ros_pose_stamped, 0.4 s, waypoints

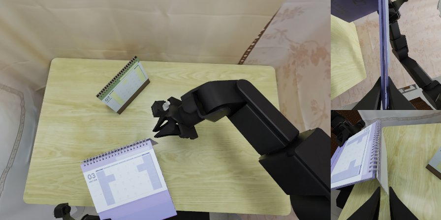R 468 -1 235, -36 74 -57, 93 26 -26, 14. L 241 127 191, 51 -84 16, -27 2 96, 9. Camera 431 -21 671, 22 0 -98, 0 -100 0
right_pose: {position: {x: 0.4677, y: -0.0014, z: 0.2348}, orientation: {x: -0.581, y: -0.670, z: -0.179, w: 0.427}}
right_gripper: {position: 0.0138}
left_pose: {position: {x: 0.2405, y: 0.1269, z: 0.1909}, orientation: {x: 0.639, y: 0.107, z: 0.284, w: 0.707}}
left_gripper: {position: 0.0086}

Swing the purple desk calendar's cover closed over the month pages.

right_pose: {position: {x: 0.4327, y: 0.0171, z: 0.1829}, orientation: {x: -0.582, y: -0.617, z: -0.239, w: 0.473}}
right_gripper: {position: 0.0155}
left_pose: {position: {x: 0.2209, y: 0.1356, z: 0.2074}, orientation: {x: 0.614, y: 0.214, z: 0.246, w: 0.718}}
left_gripper: {position: 0.0000}
